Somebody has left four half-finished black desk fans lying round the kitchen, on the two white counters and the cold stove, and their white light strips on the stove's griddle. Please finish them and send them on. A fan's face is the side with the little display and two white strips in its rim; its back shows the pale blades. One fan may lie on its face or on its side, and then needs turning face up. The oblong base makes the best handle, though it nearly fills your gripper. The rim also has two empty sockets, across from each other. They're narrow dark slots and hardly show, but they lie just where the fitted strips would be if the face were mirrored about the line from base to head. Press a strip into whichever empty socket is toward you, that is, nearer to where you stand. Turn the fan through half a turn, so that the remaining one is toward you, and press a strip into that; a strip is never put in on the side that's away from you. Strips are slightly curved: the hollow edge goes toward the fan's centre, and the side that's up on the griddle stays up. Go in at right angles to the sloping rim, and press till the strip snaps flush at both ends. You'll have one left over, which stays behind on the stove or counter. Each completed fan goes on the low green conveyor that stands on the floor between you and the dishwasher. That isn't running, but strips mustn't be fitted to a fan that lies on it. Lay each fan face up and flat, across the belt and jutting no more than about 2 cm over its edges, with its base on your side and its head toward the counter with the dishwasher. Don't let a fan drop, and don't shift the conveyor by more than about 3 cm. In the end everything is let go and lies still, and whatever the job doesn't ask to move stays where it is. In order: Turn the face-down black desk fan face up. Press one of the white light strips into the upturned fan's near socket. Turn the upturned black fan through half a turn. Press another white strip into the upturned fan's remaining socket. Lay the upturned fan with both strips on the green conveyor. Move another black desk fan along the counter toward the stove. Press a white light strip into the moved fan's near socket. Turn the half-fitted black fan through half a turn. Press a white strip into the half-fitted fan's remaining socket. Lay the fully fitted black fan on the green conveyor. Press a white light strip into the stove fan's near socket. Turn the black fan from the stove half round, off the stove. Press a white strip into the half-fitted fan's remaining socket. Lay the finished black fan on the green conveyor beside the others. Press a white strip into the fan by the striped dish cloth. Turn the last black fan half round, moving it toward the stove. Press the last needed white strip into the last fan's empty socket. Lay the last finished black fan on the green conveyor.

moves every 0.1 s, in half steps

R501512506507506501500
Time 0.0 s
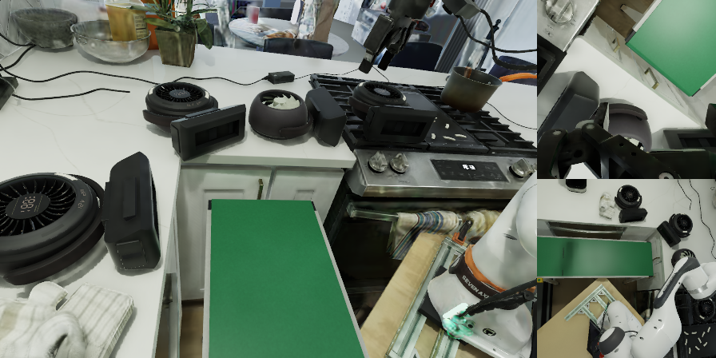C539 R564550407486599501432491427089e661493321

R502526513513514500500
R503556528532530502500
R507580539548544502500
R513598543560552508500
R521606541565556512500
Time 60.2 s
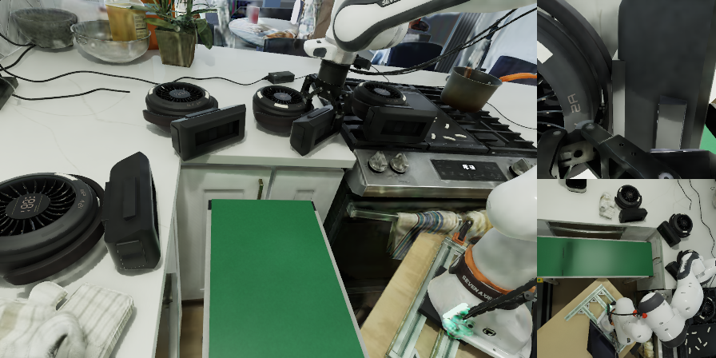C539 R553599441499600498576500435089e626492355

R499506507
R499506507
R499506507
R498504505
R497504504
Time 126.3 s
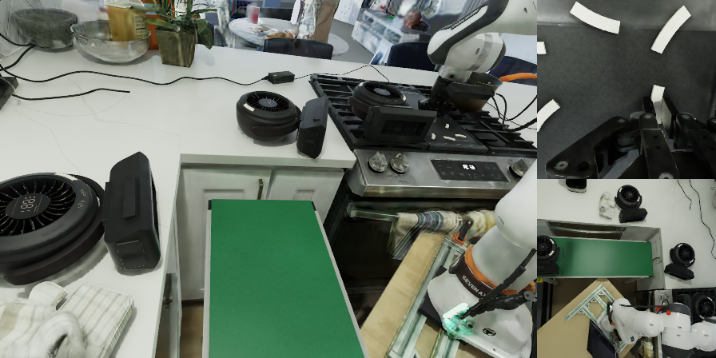C539 R660611482500600500401500484013e637497374

R501508497500502500495
R501508497
R501506497500502500494
R500506496500502500495
R500506496500502500489
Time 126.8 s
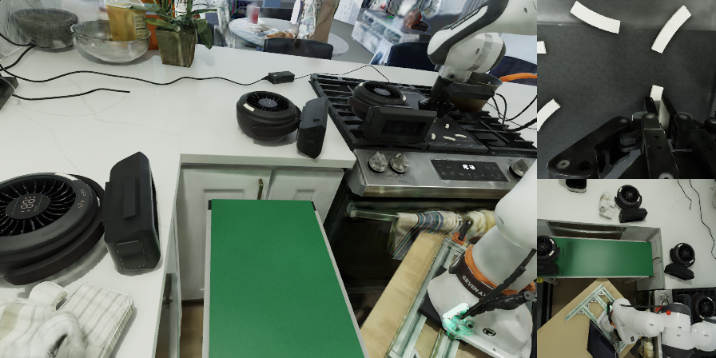C539 R660611482500600500401500484011e637497374

R500506496500502500489
R500506496500502500489
R500506496
R500506496
R500506496
R500506496
R500506496
R500506496
R500506496
R500486496
R500464496
R484420490501510502490
R464376482504518503490
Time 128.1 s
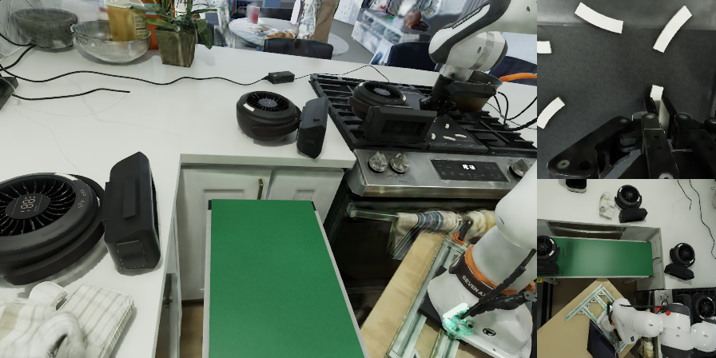C539 R660608482501600501401502486011e638496372

R434336471505530506490
R412314460509536509490
R398314449510542511490
R391326441511544512490
R378360432511546512490
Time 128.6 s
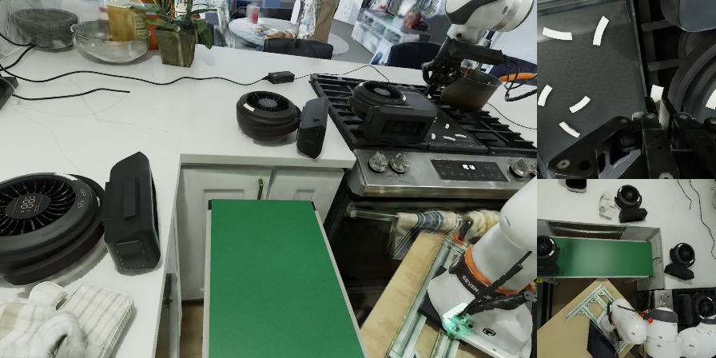C539 R644578478498600509400497508011e643490354

R367392424509546513490
R349434415509546513490
R339462409506546512490
R333480406508546512490
R331488411511546512490
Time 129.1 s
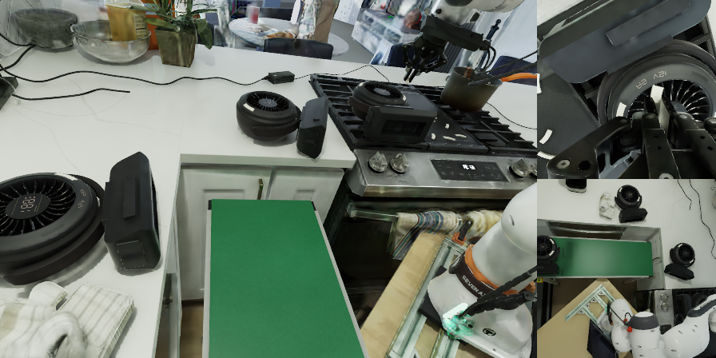C539 R614568465493599516407488534011e648489339

R332492413512546514490
R335492414512546514490
R336492416511546517490
R337490419511546517490
R336490420509546518490
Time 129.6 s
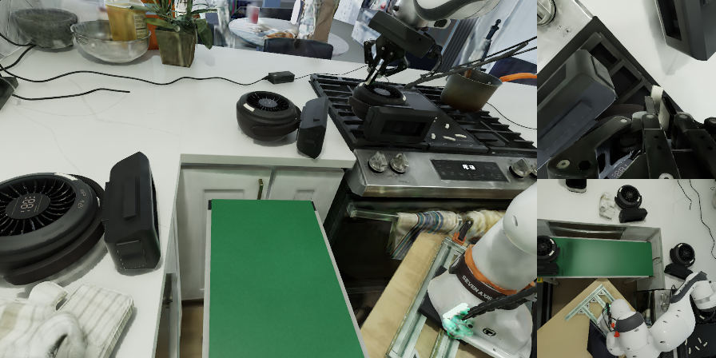C539 R580568450489596525420477556011e647489331

R337492422510546520490
R336494424508546521490
R335498427508546521490
R339518432506546521490
R340538438506546521490
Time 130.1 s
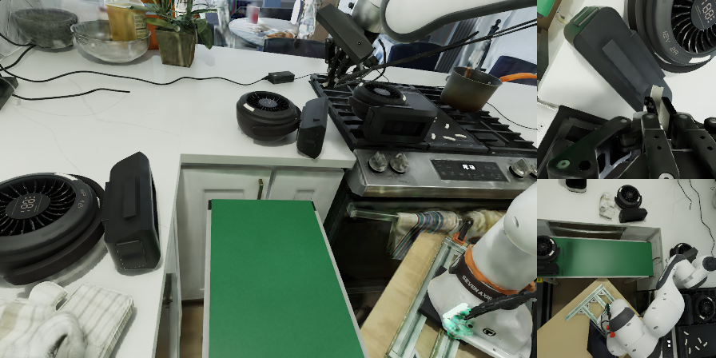C539 R549569435485593534441463572011e642489329

R345566447505546522490
R349586451505544522490
R387594481502534517490
R421592509499524512490
R456570532497516508490
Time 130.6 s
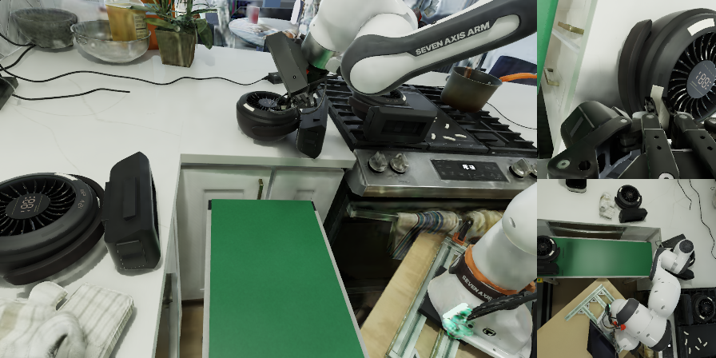C539 R526585425482590540460456580011e632489336

R476548541498512505490
R483522533499510503490
R485502523499508503490
R483490515499506503490
R485486514
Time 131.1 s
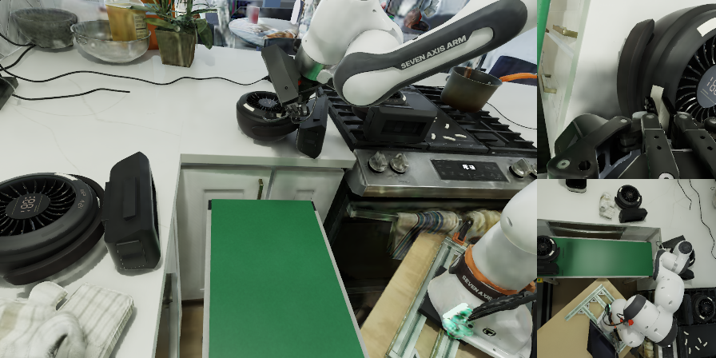C539 R525591428483590540462456581011e628490342

R488486513
R488488513
R492492511
R495496507
R500500504
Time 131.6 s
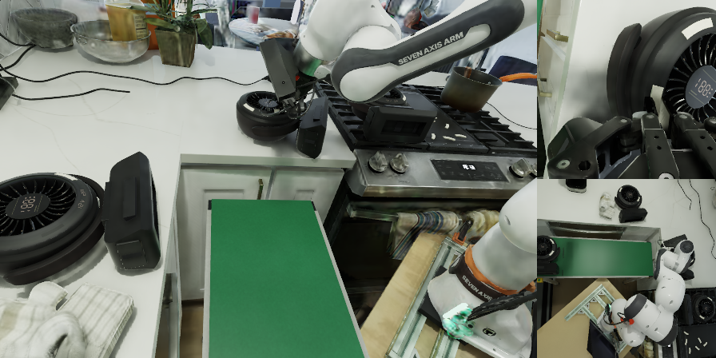C539 R523589430482589541464455582011e627490342

hold
R504502498
R503500496
R503500496
hold
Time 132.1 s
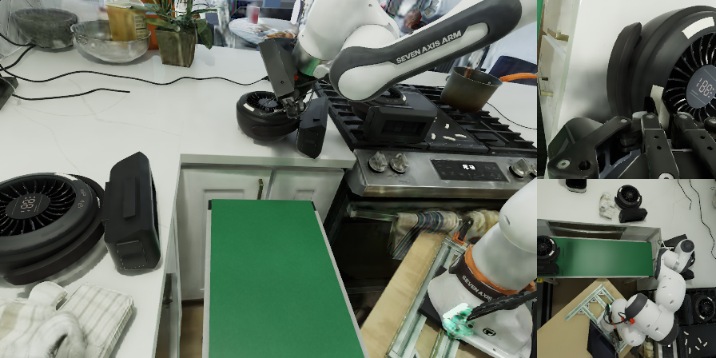C539 R524589430483590540464456582011e627490343

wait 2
R500500500
R500502500500498500490
R499504503
R499506503
R499506503
R499506503
R499506503
R499506503
R497504504
R497502504
R498500505
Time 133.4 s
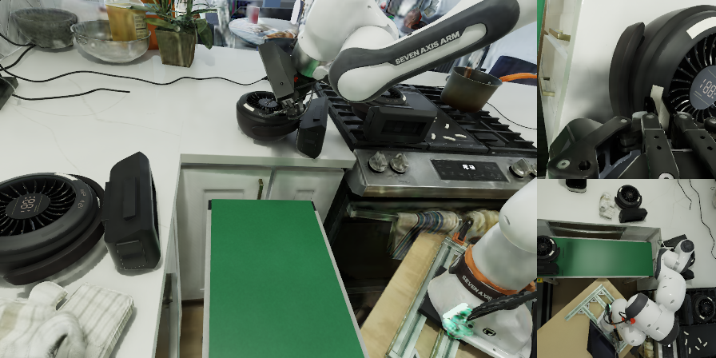C539 R524590430483590540464457583011e627490344

R498500505
R497498504
R497498504
hold
hold
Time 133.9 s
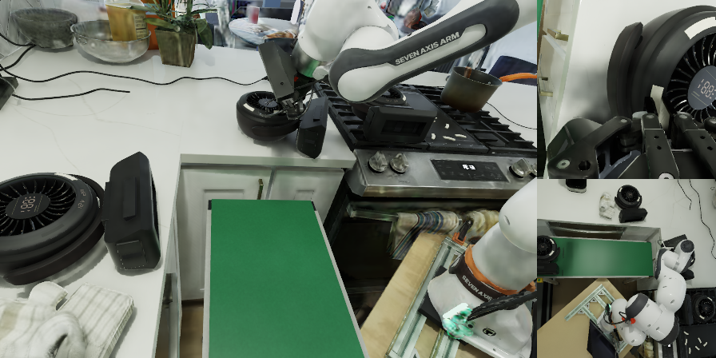C539 R523590431483590540464456582011e627490344

hold
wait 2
R499506503
R498510505
R496514506
R496514506
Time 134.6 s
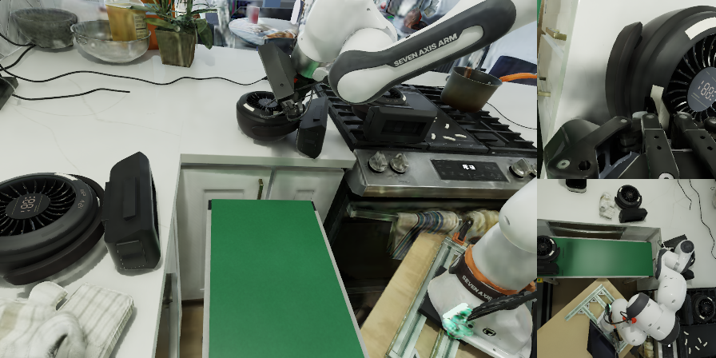C539 R523591431482590540463456582011e626490345

R496516506
R496516506
R496518506
R497520508
R496520506
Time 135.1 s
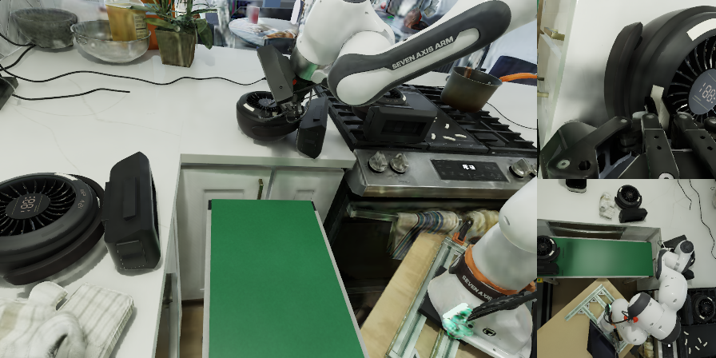C539 R523593432482590541462456581011e626491346

R496516506
R497512504
R499510503
R499510503
R499510503
R499510503
R499510503
R499510503
R499516503
R499516503
R499516503
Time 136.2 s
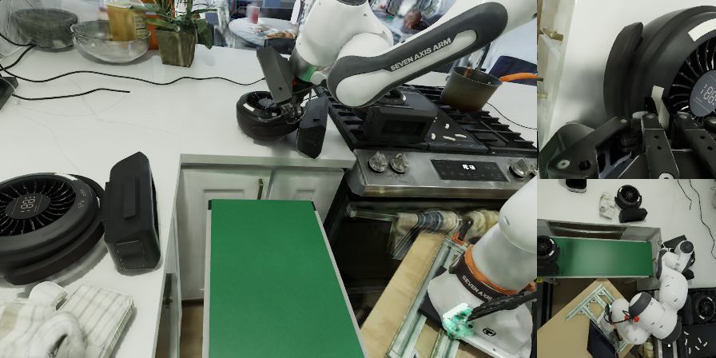C539 R523593432482590541462456581011e625491347

R499516503
R499516503
R499516503
R499516503
R499516503
R499516503
R497520504
R498526505
R496532506
R500500500500500500490
hold
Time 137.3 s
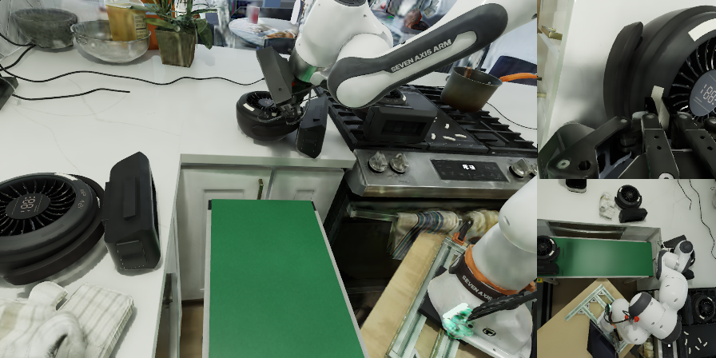C539 R523593433482589541462455581011e625491347

R502500499
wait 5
R501498497500500500514
R501498497500500500508
R503496496500500500508
R503496496
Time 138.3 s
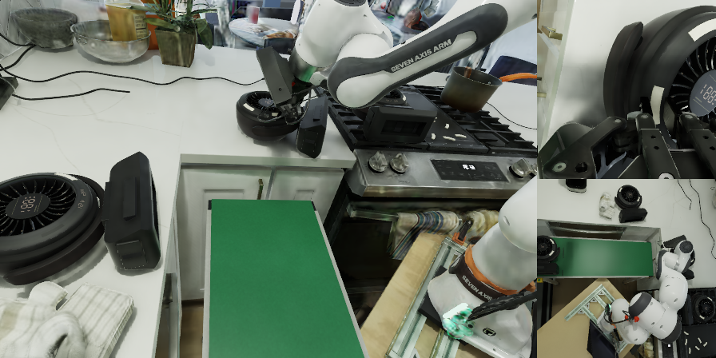C539 R523593433482589541462455581019e625491346

R505476488
R510456479
R527440486493480486540
R536440486488472481540
R551434494481450467540
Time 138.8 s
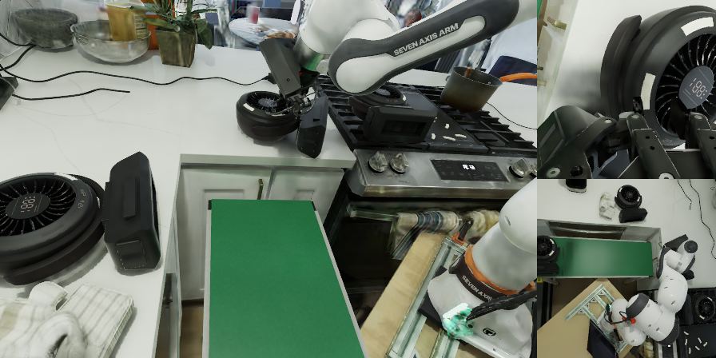C539 R525587433483591538452459577036e627490344

R543448492483456471540
R558466504476442467540
R555482503477446473538
R575494515470432468529
R564498510473442473519
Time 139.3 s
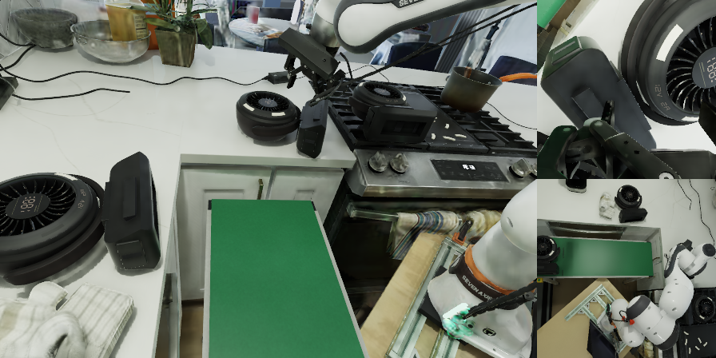C539 R537582438491597523421479558084e629490344

R572498517464428473509
R548500507470444481500
R565498518460426480500
R543516509470446486500
R526532502478464491500
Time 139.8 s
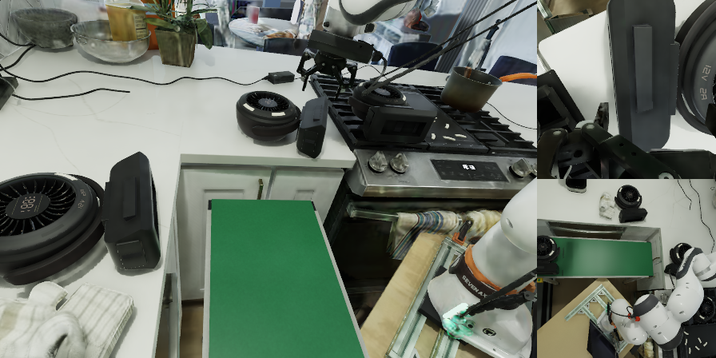C539 R550583443499600506403497525089e629491350

R505530493485482497500
R495522482487492497500
R493506481491496500500
R491496482493498499500
R493492481494500501500
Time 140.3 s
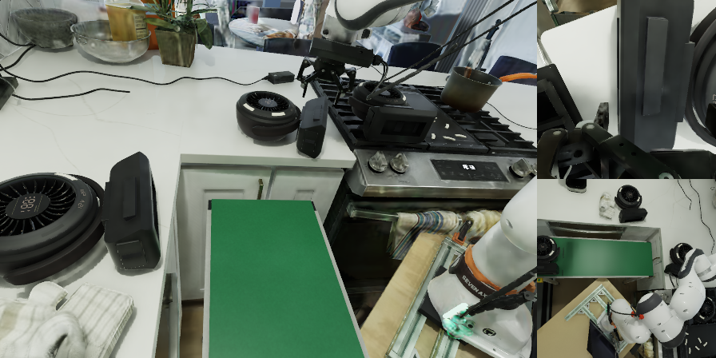C539 R550587444500600502402500520089e627491353

R493492481494500501500
R494494483
R497496486
R500498491
R500500496
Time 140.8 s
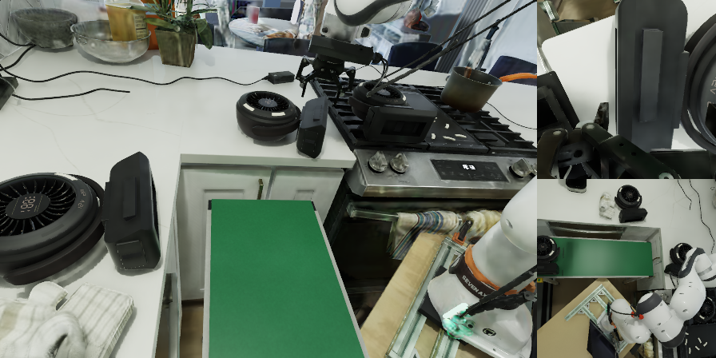C539 R549586442500600500402500519089e627491353

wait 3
R501512502
R499522503502502499500
R499536503
R499550503
R500556504
R499554507
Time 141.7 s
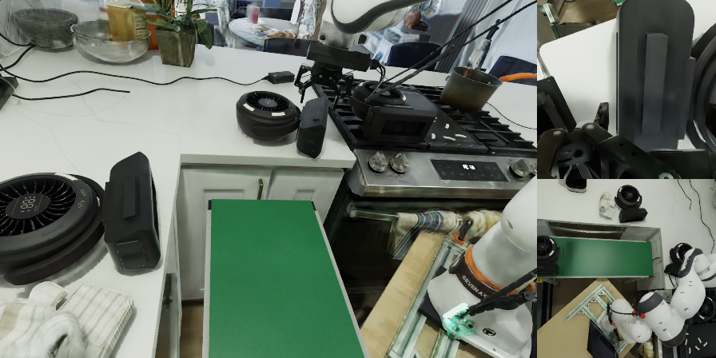C539 R550591441500600498402501519089e626492355

R499546507
R499538507
R499532507
R499530507
R499526507
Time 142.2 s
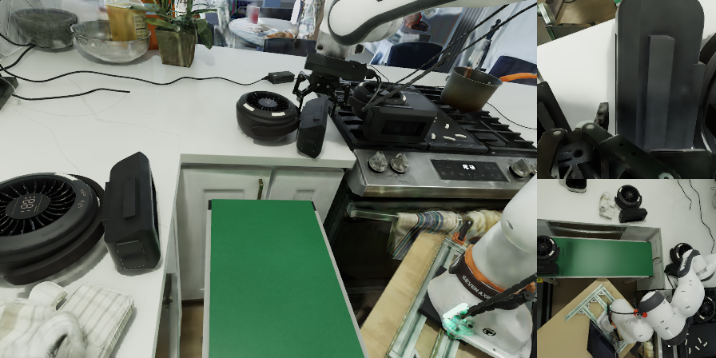C539 R549596441500600498402501519089e625492356

R500528509
R500528509
R500524509
R500520509
R500514509
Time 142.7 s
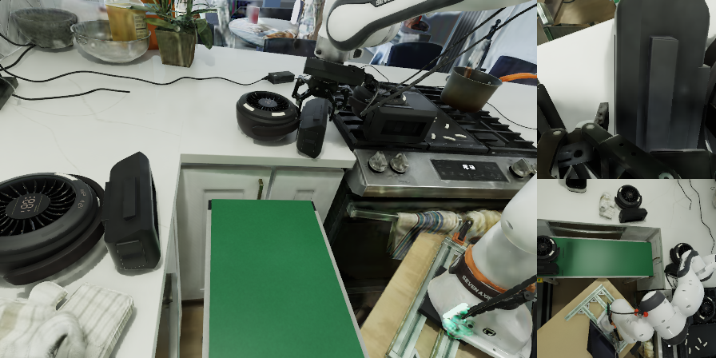C539 R549599441500600498402500519089e625493357

R500512509504502500500
R503510505
R503506505
R503504505
hold
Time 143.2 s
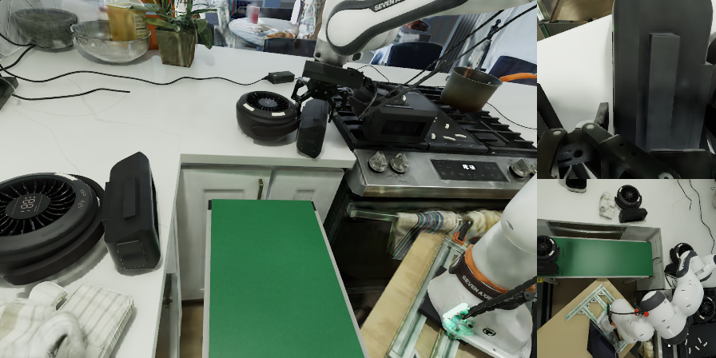C539 R549600442500600499402500520089e624493357

hold
hold
hold
hold
R500498500500500500460
R500500500500500500460
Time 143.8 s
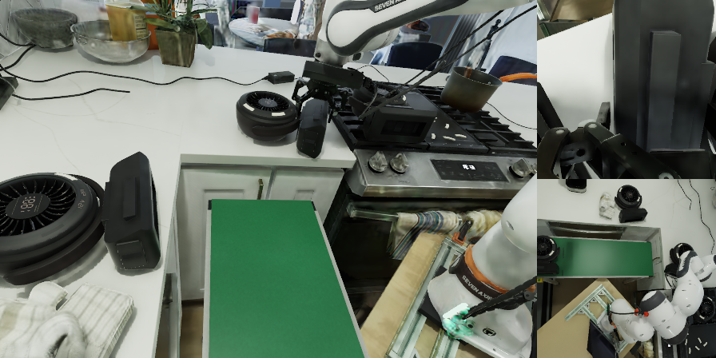C539 R549600442500600500402500520082e624493357

R500500500500500500460
R502504499500500500460
R502504499500500500460
R502504499500500500460
R502478499
R502454499
R488446504500470500490
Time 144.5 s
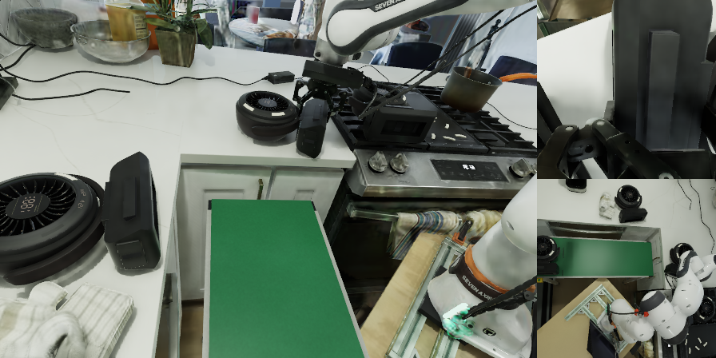C539 R549600442500600500402500519077e624493357

R473440509500440500490
R459442516500410500490
R447448523498394501490
R440460528498386501490
R438466532498382501490
